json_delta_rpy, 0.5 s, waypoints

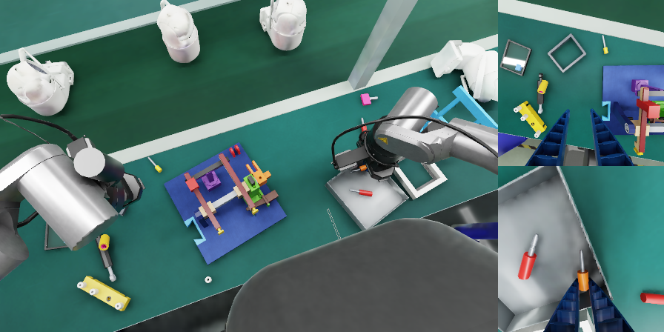R 326 -377 20, -1 -6 -100, 100 -4 -1, 12. L 376 211 213, 25 6 -97, 22 -98 0, 28. Camera 144 23 878, 31 -11 -94, -33 -95 0

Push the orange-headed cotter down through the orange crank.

{"right": {"position": {"x": -0.4, "y": 0.8, "z": 5.3}, "rotation": {"roll": 0.0, "pitch": -0.5, "yaw": 0.0}, "grip": 0.00}, "left": {"position": {"x": 0.0, "y": 0.0, "z": 0.1}}}
